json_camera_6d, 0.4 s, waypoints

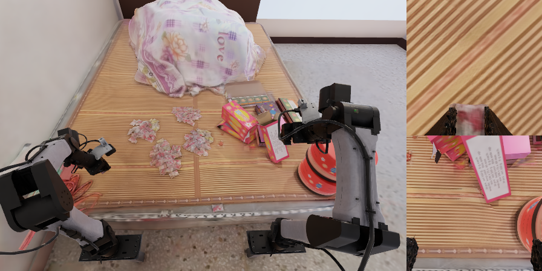R 321 6 631, -2 18 98, 100 -3 3, 94. L -429 137 800, 23 38 89, 75 51 -42, 24. Camera 801, 2 -62 -78
{"right": {"position": [0.321, 0.006, 0.631], "rotation": [-0.038, -0.983, 0.181, 0.999, -0.033, 0.030], "gripper": 0.094}, "left": {"position": [-0.429, 0.137, 0.800], "rotation": [0.617, -0.769, 0.166, 0.751, 0.513, -0.415], "gripper": 0.024}}

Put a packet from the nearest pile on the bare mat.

{"right": {"position": [0.320, 0.006, 0.631], "rotation": [-0.038, -0.983, 0.181, 0.999, -0.033, 0.030], "gripper": 0.094}, "left": {"position": [-0.451, 0.169, 0.819], "rotation": [0.573, -0.802, 0.169, 0.788, 0.482, -0.382], "gripper": 0.021}}
